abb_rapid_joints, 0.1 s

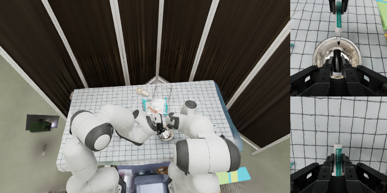R joints -29 -10 24 -160 9 150 29, 373 -289 111, -1 0 -100, -100 -7 1, 14. L joints 10 20 -57 -140 -69 172 68, 368 -145 104, 3 -57 -82, -100 -6 0, 14. Camera -112 -28 1234, 57 0 -82, -2 -100 -2
T_ROB_R: MoveAbsJ [-28.8,-10.2,24.4,-160.1,8.9,150.0,28.9], vmax, fine, tool0;
T_ROB_R: g_MoveTo 14.4;
T_ROB_L: MoveAbsJ [10.3,20.1,-57.1,-140.3,-69.2,172.3,67.8], vmax, fine, tool0;
T_ROB_L: g_MoveTo 14.5;

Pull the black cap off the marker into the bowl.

T_ROB_R: MoveAbsJ [-29.0,-9.9,24.4,-159.9,8.7,150.3,29.0], vmax, fine, tool0;
T_ROB_R: g_MoveTo 0.3;
T_ROB_L: MoveAbsJ [10.3,20.0,-57.1,-140.4,-69.0,172.2,67.5], vmax, fine, tool0;
T_ROB_L: g_MoveTo 0.0;
